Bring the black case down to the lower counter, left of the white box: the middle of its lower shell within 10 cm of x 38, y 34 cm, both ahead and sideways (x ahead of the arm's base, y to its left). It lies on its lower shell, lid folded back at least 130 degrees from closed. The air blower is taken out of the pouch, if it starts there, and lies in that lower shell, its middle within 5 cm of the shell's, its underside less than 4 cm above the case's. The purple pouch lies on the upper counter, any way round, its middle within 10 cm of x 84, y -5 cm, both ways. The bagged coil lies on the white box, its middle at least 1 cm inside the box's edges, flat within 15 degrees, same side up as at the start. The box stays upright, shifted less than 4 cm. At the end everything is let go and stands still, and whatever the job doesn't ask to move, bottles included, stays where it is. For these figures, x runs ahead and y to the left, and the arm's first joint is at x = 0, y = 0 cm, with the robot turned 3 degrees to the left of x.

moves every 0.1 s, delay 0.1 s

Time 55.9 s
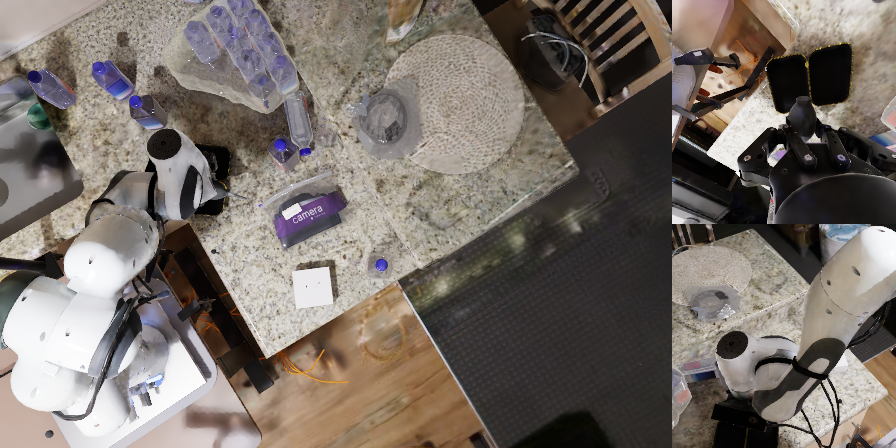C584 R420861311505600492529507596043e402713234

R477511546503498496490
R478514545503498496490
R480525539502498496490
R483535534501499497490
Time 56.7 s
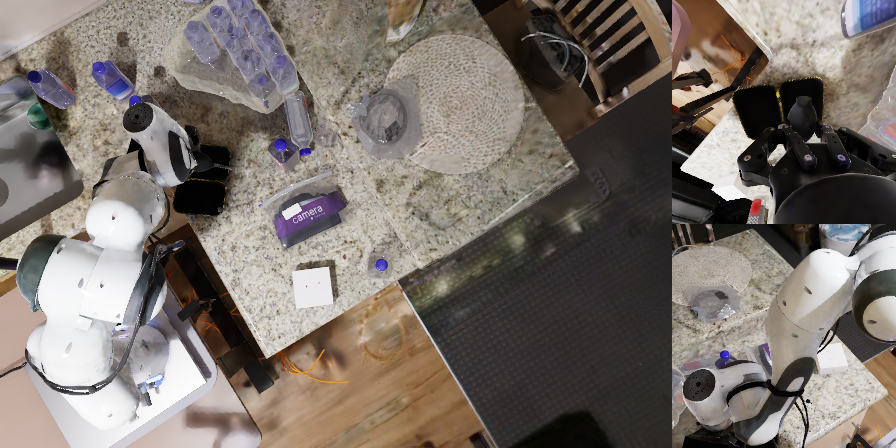C584 R409873329511599495524502597043e408724250

R494531514
R495522512
R495517510
R495514509503501499490
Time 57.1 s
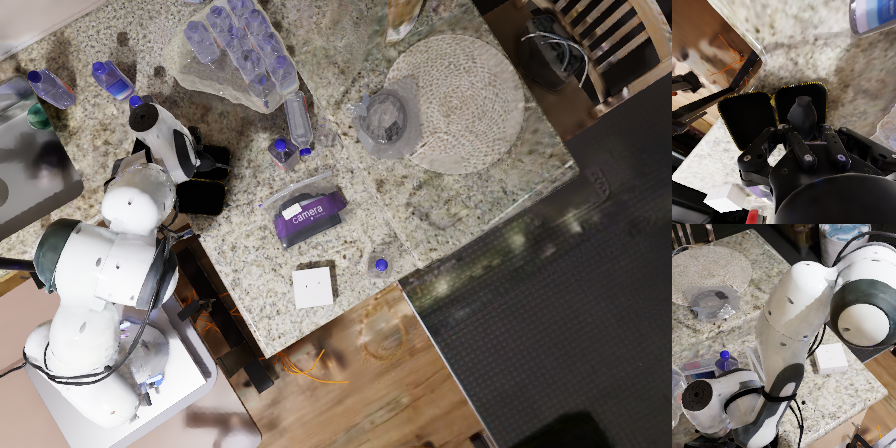C584 R409881331511599494524503597043e410731256

R495513508503501499490
R494512508503500499490
R494512507
R494512507
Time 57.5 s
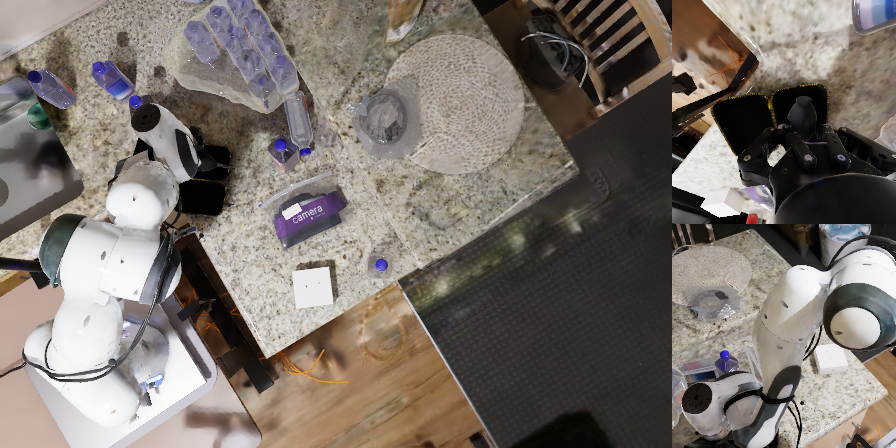C584 R409884332511599494524503597043e411733258

R494512506
R495510506
R495507506
R495504506
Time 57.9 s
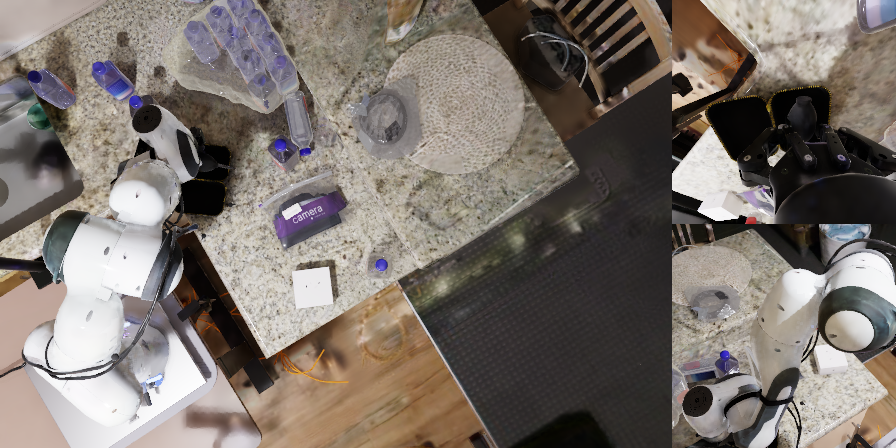C584 R409887332511599494524503597043e411734260

R495503506503500499490
R494502505
R495502504
R496502502
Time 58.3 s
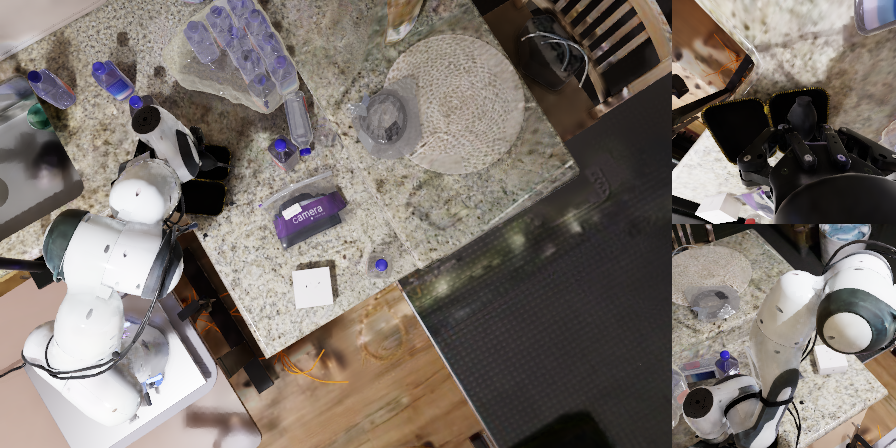C584 R408888333512599496524501597043e411735261

R498501501501500500516
R499501500500500501516
R500500499500500501516
R500500499500500501510
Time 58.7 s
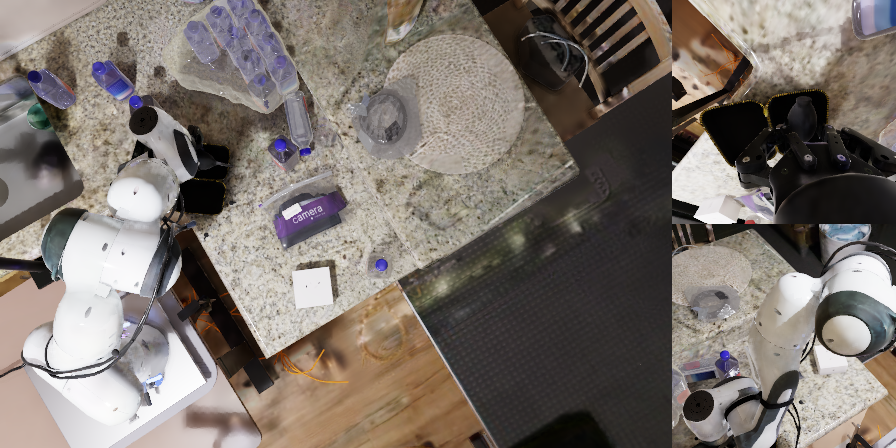C584 R407888334512599497524500597053e410735261

hold
hold
hold
hold
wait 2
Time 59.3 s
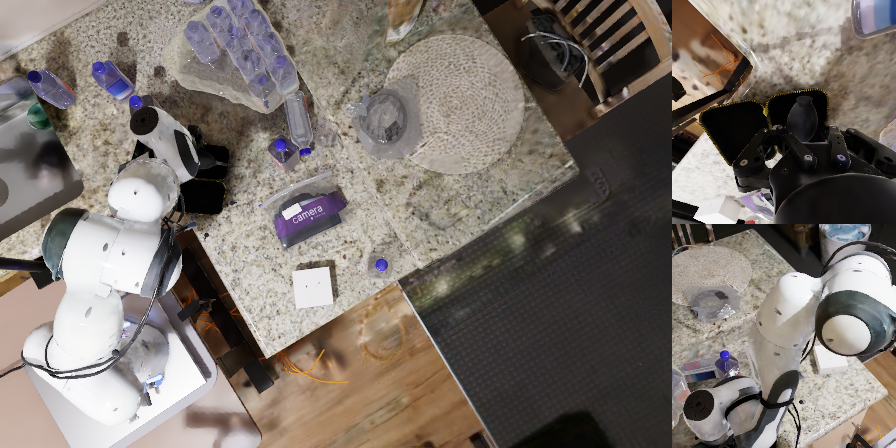C584 R408888334512599497524500597059e410735261

hold
R498500499
R498499499
R498499499
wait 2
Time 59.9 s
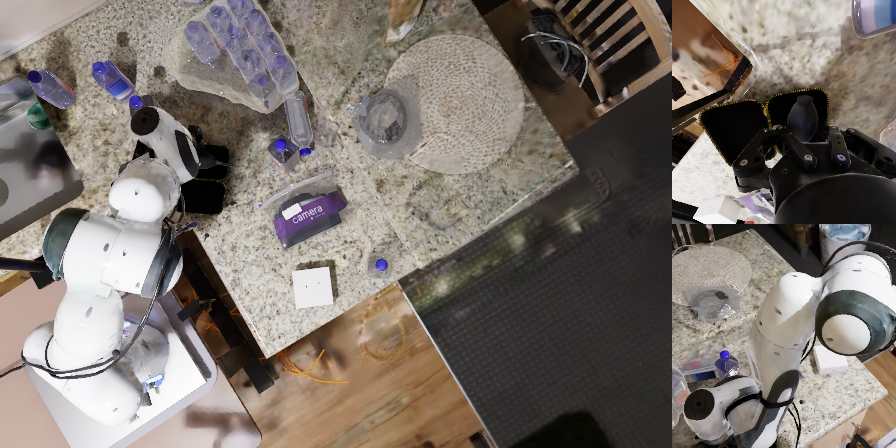C584 R408888334511599497524500597058e411735261

hold
hold
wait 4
R501483500
R501466500
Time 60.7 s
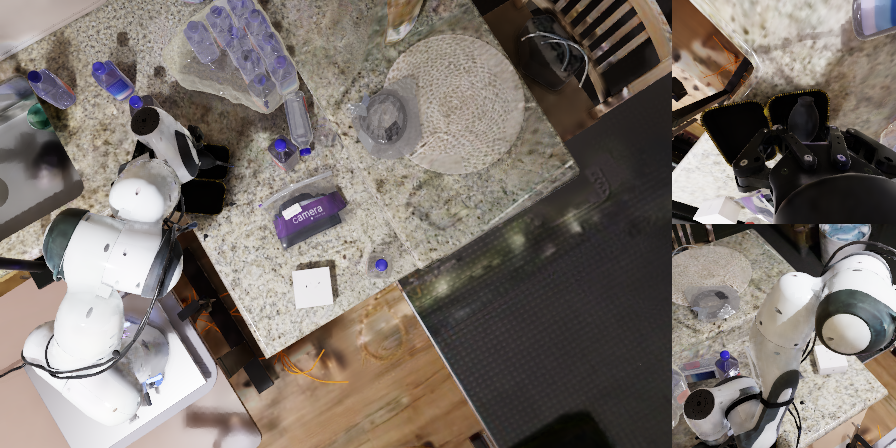C584 R407888334511599497524500597058e411735260

R503444499499500498500
R506426495498499496500
R516426489493494492476
R524432483488489489476
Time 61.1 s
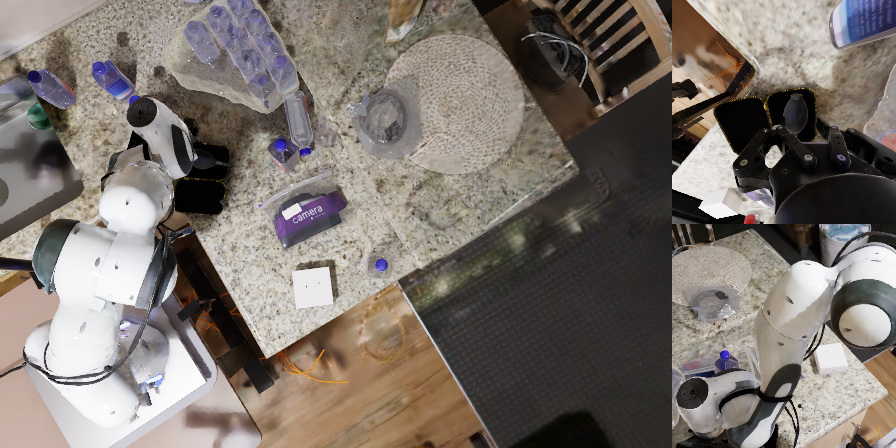C584 R407876336509600497524501597057e409729255

R530450480485485486478
R532465481483484486489
R534478485483483486500
R535484490483483486500
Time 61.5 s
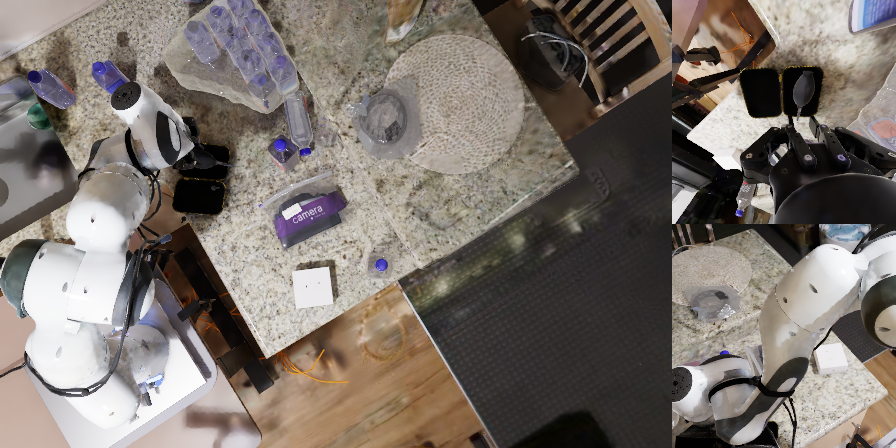C584 R414861330521597486511512599034e403721249

R537487493483482485500
R538489496483482484500
R539491497483482484500
R539493499483482485500
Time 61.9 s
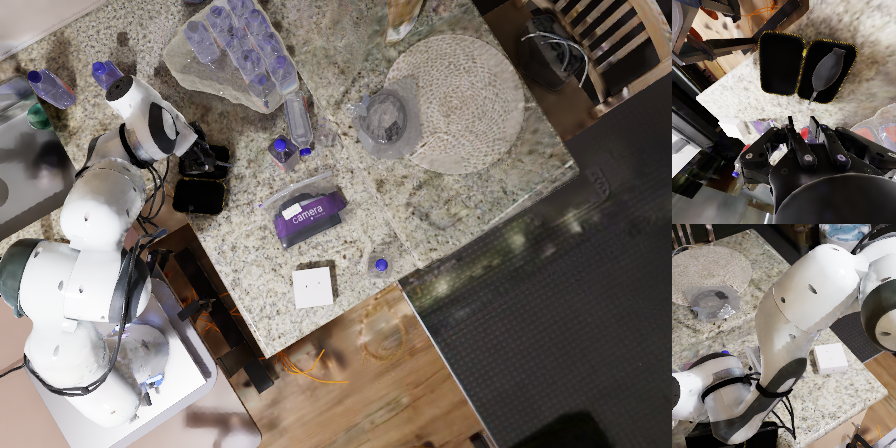C584 R423858325536590475495529596035e402721250

R539494499483482485500
R540494499483482485500
R541496499483482484500
R541497500483482484500
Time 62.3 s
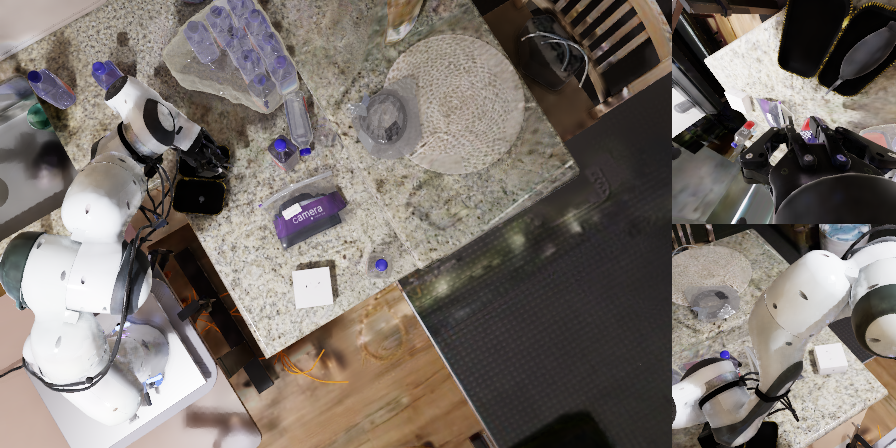C584 R432857321551580468483546587035e402723253

R542499500483482484500
R542500500483482484500
R543502500483482484500
R544504499484482484500
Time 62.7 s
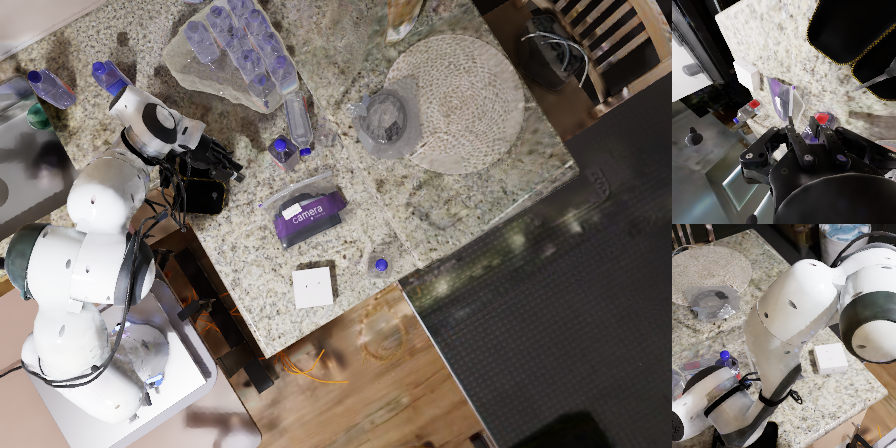C584 R443857317566567466475562574035e402726256

R544508499484482484500
R541509499486483485500
R535509499488486487500
R528509501492490490500
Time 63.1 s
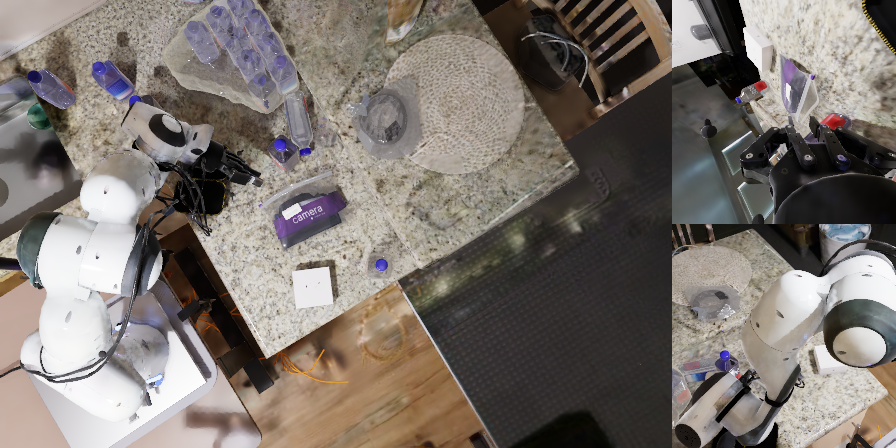C584 R454861314579553469472576559035e403731261

R522507504495493492500
R518505506498495494500
R516503508499496494500
R515503510500496494500
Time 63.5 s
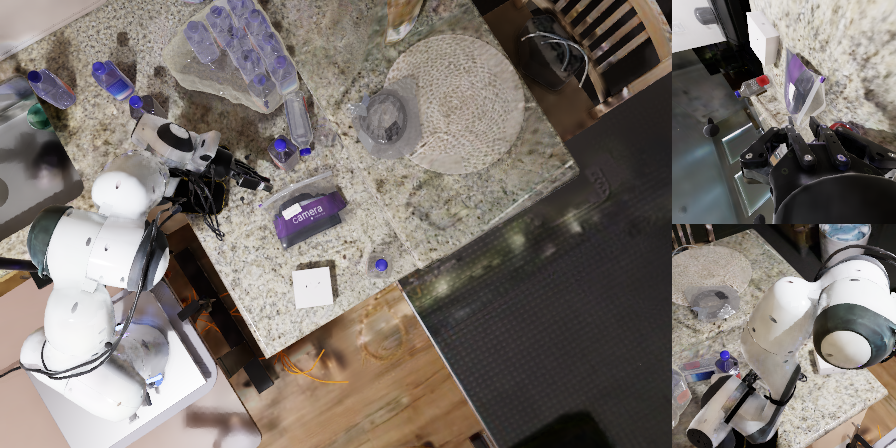C584 R459865312582549470472580553035e405734263

R514503511500496495500
R513504511500496495500
R513504512501497495500
R513504512501497495500
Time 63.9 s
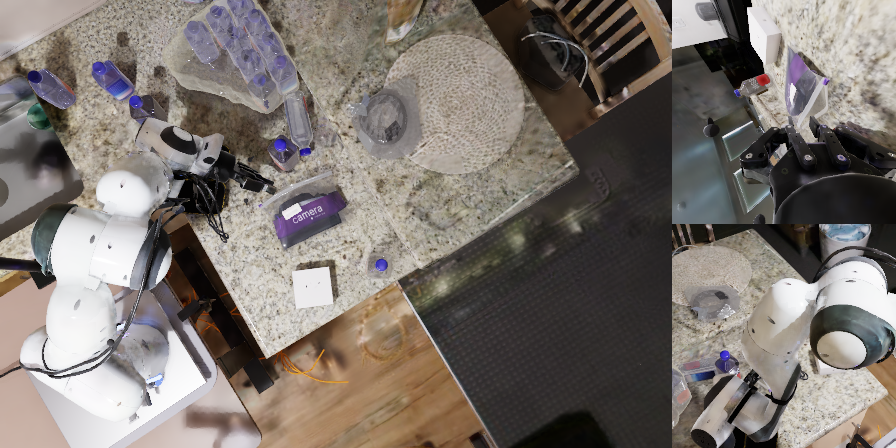C584 R461867310583547470472582550035e406736264

R511502513502497495500
R510500514502497496500
R508498515503498496500
R508497515503498496500
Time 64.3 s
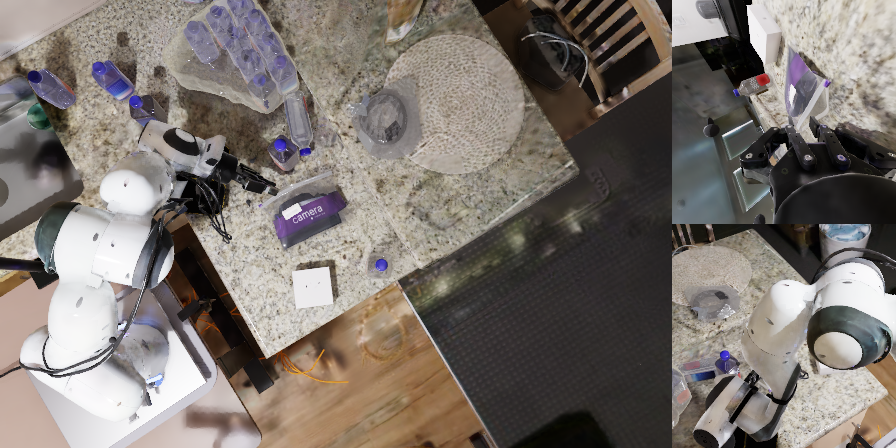C584 R462868310583546470472582549035e406737264

R508497515503498496500
R507498514503498496500
R506499512502498496500
R503501508502499497500
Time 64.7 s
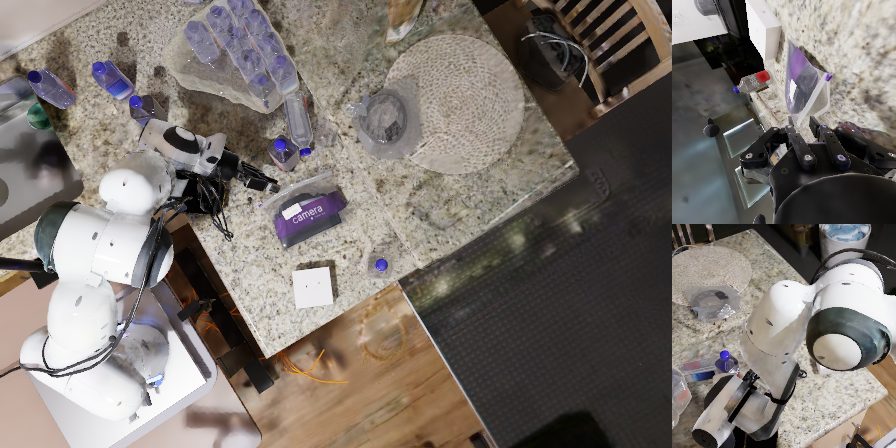C584 R463868312585545472473582550035e406737265

R502501504
hold
hold
R501498499
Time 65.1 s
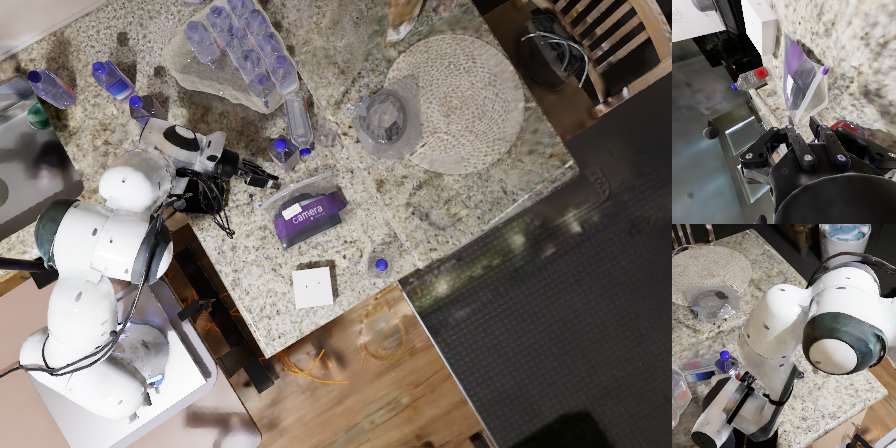C584 R464868314586544473474582551035e405738266

R500498499
R500498498
R500498498
R500498498
R499498498
R499499499
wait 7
R511507496500501501500
R522515493500503501500
R531520491
R536524491
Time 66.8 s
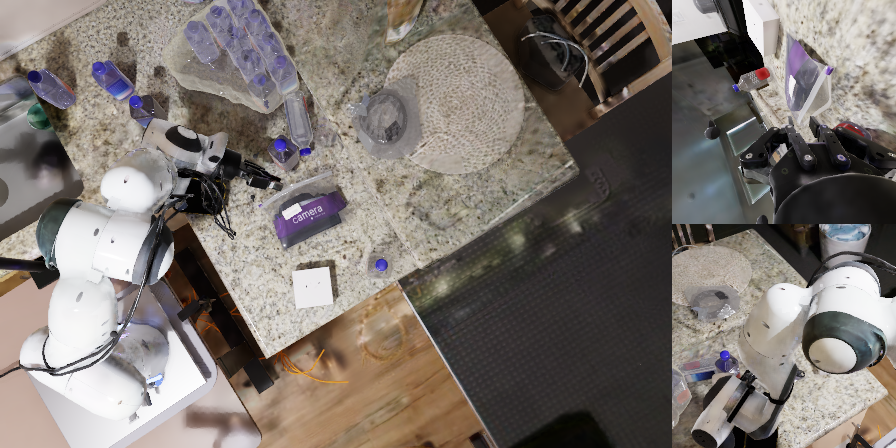C584 R466868312586543472475582551035e406739266

R532524495
R525522499
R515517502
R509513505
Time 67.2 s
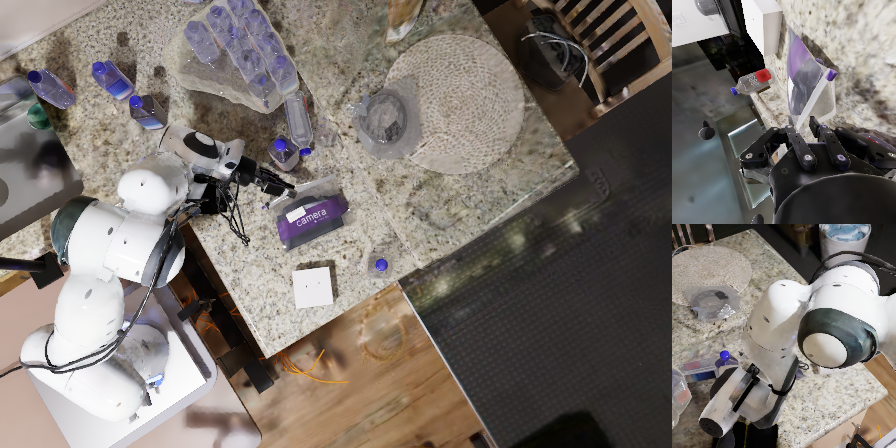C584 R475872309585543470476583551035e410741266

R505510506
R504509507
R504509506501499501466
R504509506501499501466
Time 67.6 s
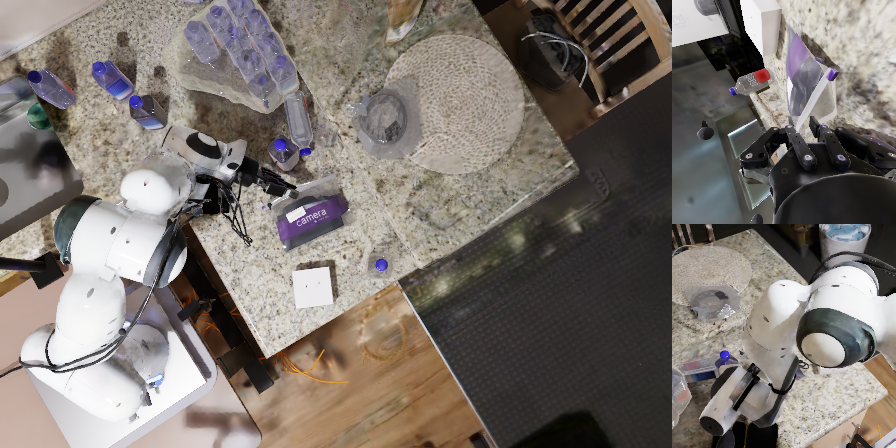C584 R475873309585543470476583551034e411742267

R504508505501500501468
R503506503501500501478
R502504502501500500487
R499505501500500501488
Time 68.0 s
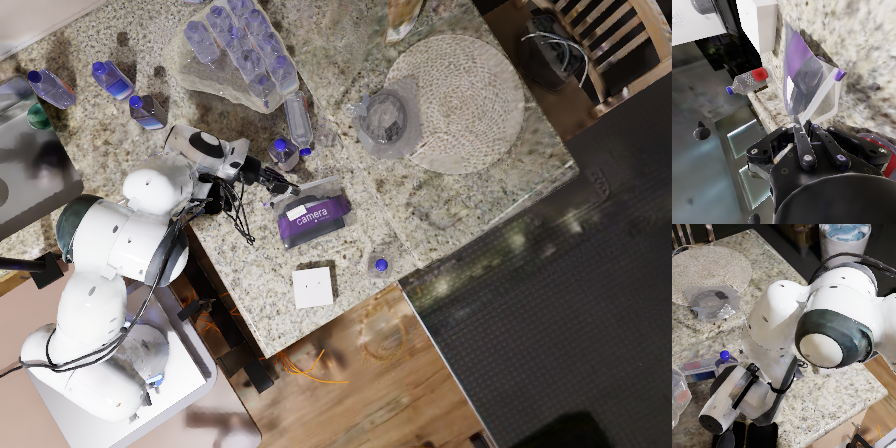C584 R477874310585543470476582552013e411743267

R497506501500499501488
R497506501
R497506501
R497506501
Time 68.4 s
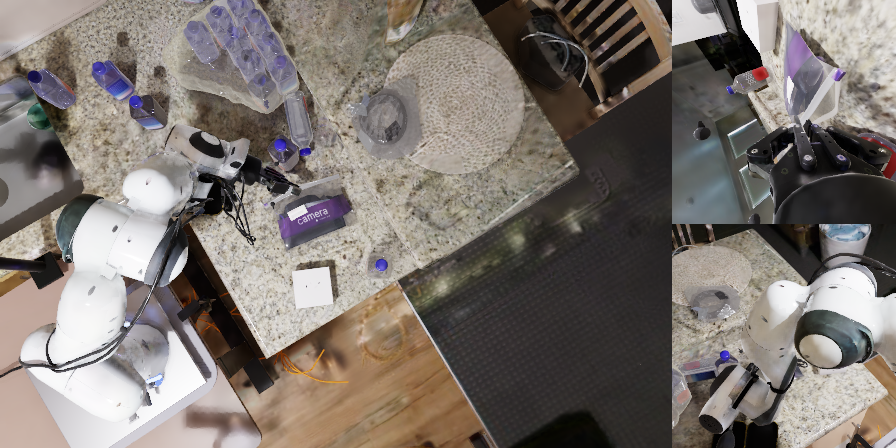C584 R477874310585543470476582551012e411743267

R497505501
R501496494499500501490
R504487486497500500490
R508476479495500499490
R510465472494500498490
R508453471492499498490
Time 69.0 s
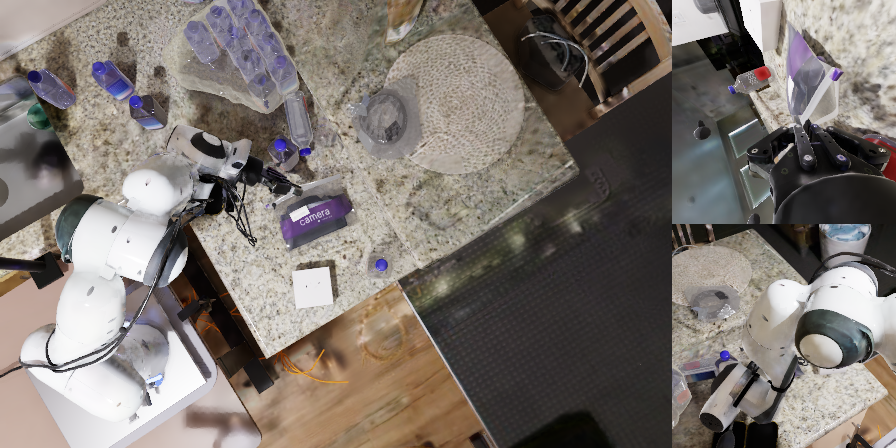C584 R479872309586542470477583551011e411742266

R505443473492499498491
R501431478491499498492
R498422482491500497493
R495424484492500497500
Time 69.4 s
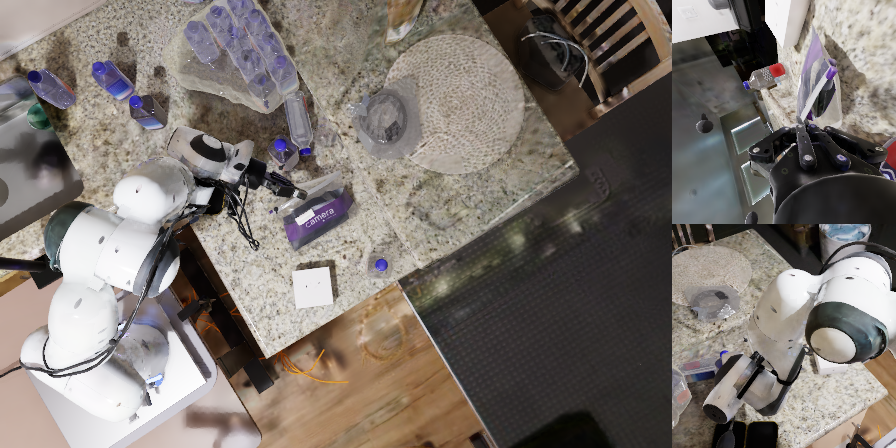C584 R482861305587538468478586546004e409736262

R493428484492501497500
R491446484493501498500
R490462483494501499500
R491475483495502499498
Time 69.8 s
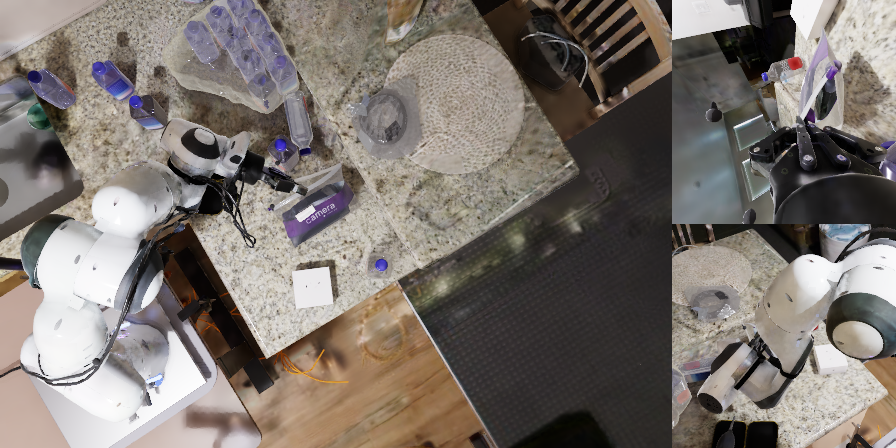C584 R483846305588536468479588543003e405728256

R492482484496502499498
R493483485496502499498
R493483486496502498498
R494484489497501499498
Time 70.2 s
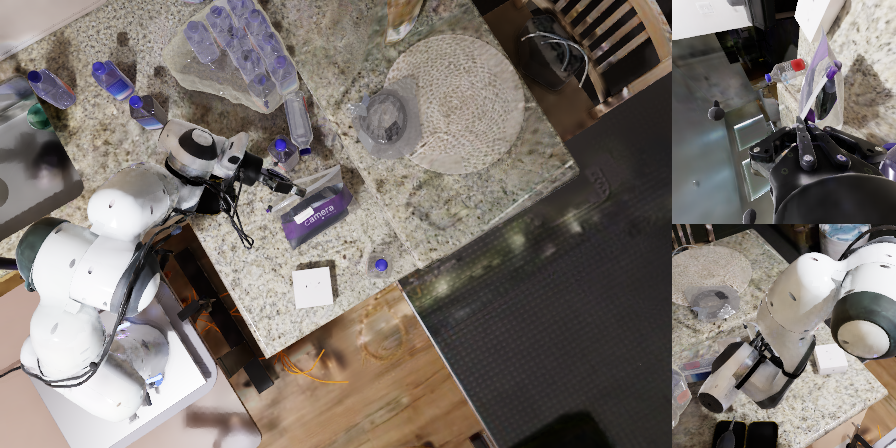C584 R482845303587535467480589541003e404726255

R495487493
R498492496
R500496498
hold
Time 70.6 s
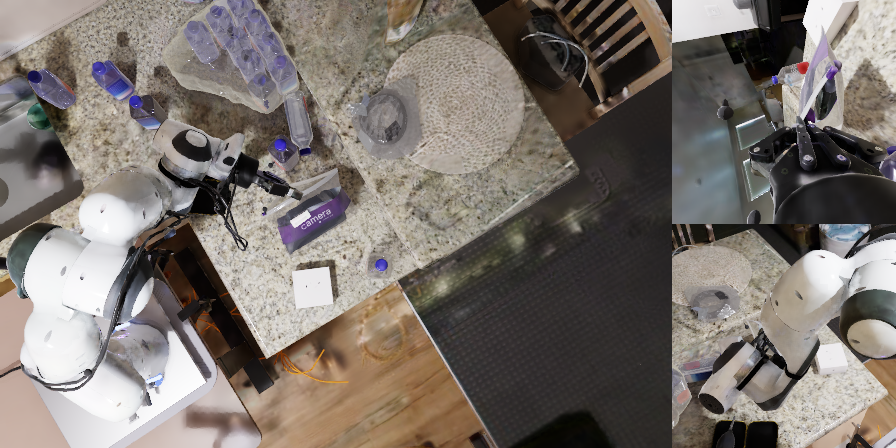C584 R480841301588534466481590539003e403724253

R501503500
R502504501
R502504501
R502504502
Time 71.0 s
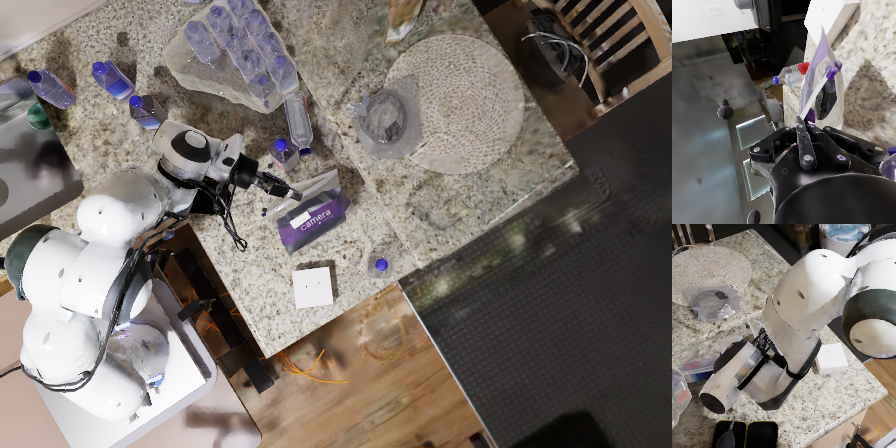C584 R480840301588534465481590539003e402723252

R501504502
R501504503
R501504503
R501503503
R501502503
